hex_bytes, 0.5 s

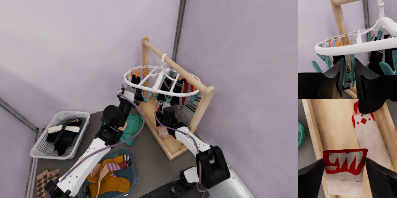R 95 774 521, -20 57 80, 97 0 25, 71. L -74 448 478, 32 -32 89, 94 20 -27, 17. Camera 916, 0 73 68, 100 0 0

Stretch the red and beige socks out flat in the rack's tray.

82378AA2A8AF7637923AF800800800800800800DD3
